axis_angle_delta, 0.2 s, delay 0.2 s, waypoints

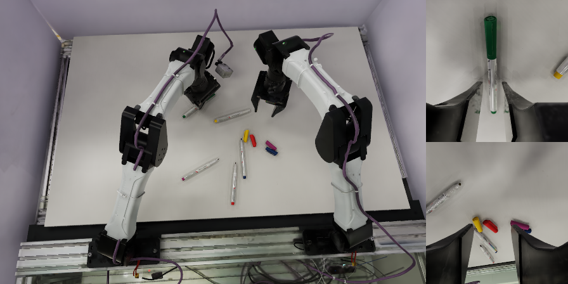R 402 -133 73, 1 -1 -100, -37 -93 1, 47. L 464 81 23, 13 -20 -97, -78 -62 2, 27. Camera -9 60 884, 36 -2 -93, -5 -100 1

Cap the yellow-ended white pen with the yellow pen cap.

right position: -0.4 0.1 -0.4; rotation: 0.61 0.79 -0.04 1.4; gripper: 4.8
left position: 0.3 -0.1 -0.5; rotation: -0.05 -1.00 0.07 0.9
